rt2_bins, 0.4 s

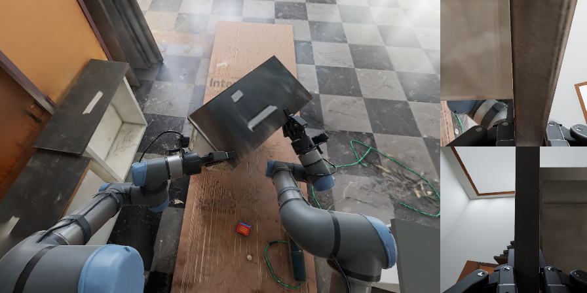R 819 -265 413, 78 52 34, 24 25 -94, 22. L 607 -72 415, 39 -91 -14, -22 -24 95, 22. Camera 256 -72 1091, 49 5 -87, 11 -99 0

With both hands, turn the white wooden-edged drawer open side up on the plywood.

0 132 125 133 123 133 130 254 130 124 133 124 133 131 255
